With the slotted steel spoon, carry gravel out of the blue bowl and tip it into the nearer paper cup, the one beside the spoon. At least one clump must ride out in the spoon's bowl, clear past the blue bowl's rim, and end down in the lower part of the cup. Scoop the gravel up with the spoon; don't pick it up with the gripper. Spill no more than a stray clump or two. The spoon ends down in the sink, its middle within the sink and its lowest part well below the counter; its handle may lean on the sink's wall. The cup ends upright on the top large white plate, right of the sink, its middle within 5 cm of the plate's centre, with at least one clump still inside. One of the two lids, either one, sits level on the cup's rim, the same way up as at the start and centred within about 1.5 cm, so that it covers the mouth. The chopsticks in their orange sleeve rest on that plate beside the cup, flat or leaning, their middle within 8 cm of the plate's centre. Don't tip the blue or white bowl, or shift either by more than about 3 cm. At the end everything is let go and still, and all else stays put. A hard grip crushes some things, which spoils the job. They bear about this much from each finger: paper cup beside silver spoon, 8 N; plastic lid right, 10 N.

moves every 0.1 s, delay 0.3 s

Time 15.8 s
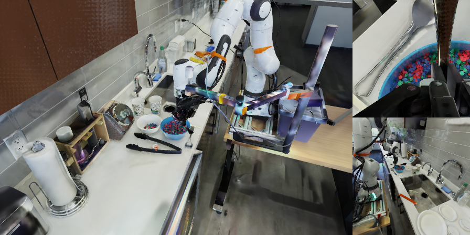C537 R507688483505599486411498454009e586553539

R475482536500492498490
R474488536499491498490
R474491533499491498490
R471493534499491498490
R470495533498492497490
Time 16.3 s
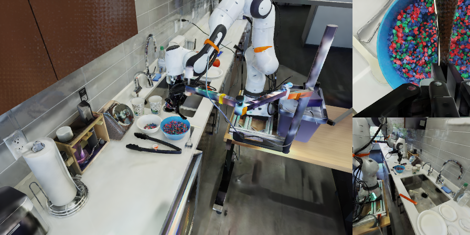C537 R499678499506599487414498449009e589551544

R470496531498492497490
R476496522499494498490
R478496517499494498490
R481495514499494498490
R482494514499494498490
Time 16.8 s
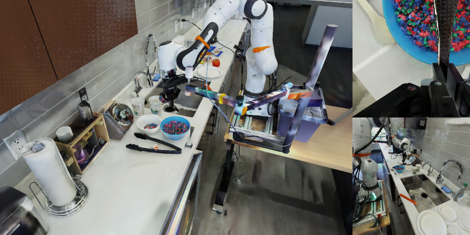C537 R491678512508599487418499443009e586552546

R483493514499495498490
R485494513499496498490
R486494511499496498490
R487494509499496499490
R487494509499496499490
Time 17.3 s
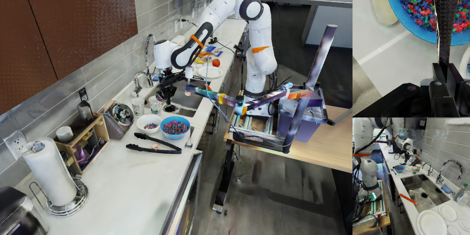C537 R486678518510599486420499440009e582554547

R488493509499496499490
R489493508499496498490
R490493506499497498490
R491493503499497499490
R492494502499497499490
